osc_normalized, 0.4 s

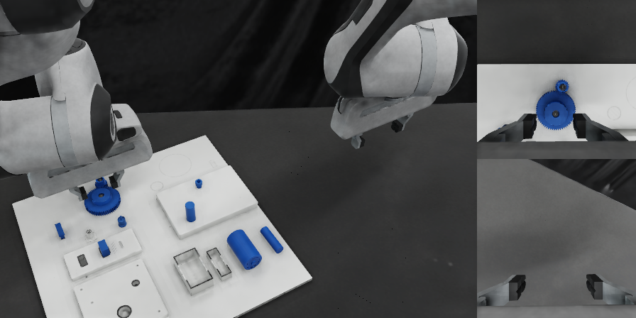R 529 -266 105, 0 0 -100, 39 -92 0, 76. L 500 229 48, 1 1 -100, 39 -92 0, 45. Camera -123 48 706, 71 -7 -70, -10 -99 0

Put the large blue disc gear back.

[0.000, 0.000, 0.000, 0.000, 0.000, 0.000, -1.00, 0.006, 0.005, -0.022, 0.000, 0.000, 0.000, -0.15]
